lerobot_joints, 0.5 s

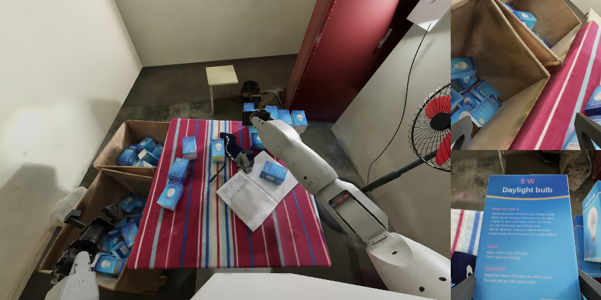R joints -34 -17 41 74 -59 -38 -39, 776 -72 187, 72 4 -69, 4 -100 -1, 65. L joints -40 9 32 -114 59 30 -4, 322 516 131, 81 14 -57, 47 -73 49, 89. Torso joints -161. Base. Head 0 57. Camera 160 62 830, 54 0 -84, 0 -100 0
{"right_j1.pos": -34.0, "right_j2.pos": -16.5, "right_j3.pos": 41.4, "right_j4.pos": 73.6, "right_j5.pos": -59.2, "right_j6.pos": -38.1, "right_j7.pos": -38.5, "right_grip.pos": 73, "left_j1.pos": -40.0, "left_j2.pos": 9.5, "left_j3.pos": 32.1, "left_j4.pos": -114.4, "left_j5.pos": 59.0, "left_j6.pos": 30.4, "left_j7.pos": -4.1, "left_grip.pos": 99, "t1.pos": -161.2, "forward.pos": 0.0, "left.pos": 0.0, "turn_left.pos": 0.0, "pan.pos": 0.0, "tilt.pos": 57.1}

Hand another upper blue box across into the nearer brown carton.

{"right_j1.pos": -31.5, "right_j2.pos": -22.9, "right_j3.pos": 47.3, "right_j4.pos": 83.6, "right_j5.pos": -59.6, "right_j6.pos": -36.2, "right_j7.pos": -31.2, "right_grip.pos": 69, "left_j1.pos": -38.9, "left_j2.pos": 7.3, "left_j3.pos": 29.2, "left_j4.pos": -117.2, "left_j5.pos": 60.3, "left_j6.pos": 32.5, "left_j7.pos": 0.3, "left_grip.pos": 100, "t1.pos": -161.2, "forward.pos": 0.0, "left.pos": 0.0, "turn_left.pos": 0.0, "pan.pos": 0.0, "tilt.pos": 57.1}
